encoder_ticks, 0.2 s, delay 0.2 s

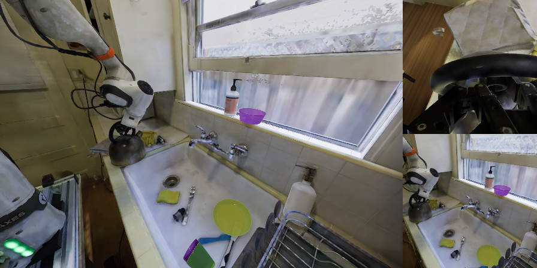R joints 17 2 9 -147 62 131 48, 325 307 173, -28 62 -73, 94 32 -8, 30. Camera 239 -460 499, 58 67 -46, 76 -65 1
2246,2074,2149,378,2750,3541,2596,30

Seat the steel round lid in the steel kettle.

2226,2143,2137,401,2791,3513,2501,0
